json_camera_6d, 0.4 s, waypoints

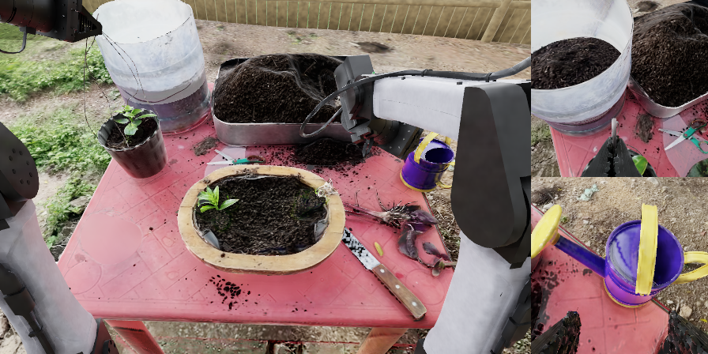R 281 -77 653, 69 12 72, 58 50 -64, 56. L -301 -263 561, 39 -17 90, 89 31 -33, 2. Camera 574, -1 -68 -73
{"right": {"position": [0.281, -0.077, 0.653], "rotation": [0.433, -0.858, -0.275, 0.581, 0.499, -0.643], "gripper": 0.056}, "left": {"position": [-0.301, -0.263, 0.561], "rotation": [0.225, -0.936, -0.271, 0.891, 0.310, -0.331], "gripper": 0.002}}

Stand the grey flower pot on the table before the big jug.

{"right": {"position": [0.302, -0.080, 0.647], "rotation": [0.426, -0.851, -0.308, 0.509, 0.507, -0.695], "gripper": 0.055}, "left": {"position": [-0.301, -0.263, 0.561], "rotation": [0.225, -0.936, -0.271, 0.891, 0.310, -0.331], "gripper": 0.000}}
